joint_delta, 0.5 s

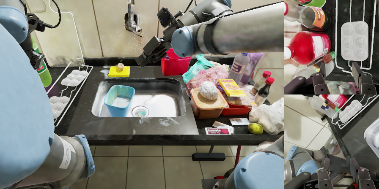R joints -62 -85 -122 -46 146 -13, 357 -21 292, -24 81 -54, 64 -28 -71, 36. L joints -64 -65 -125 -64 102 34, 369 400 260, 15 31 -94, -10 -94 -32, 45. Camera -155 -36 613, 73 2 -68, 1 -100 -2

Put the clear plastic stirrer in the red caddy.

R500500500500500500501 L529530507492462541499
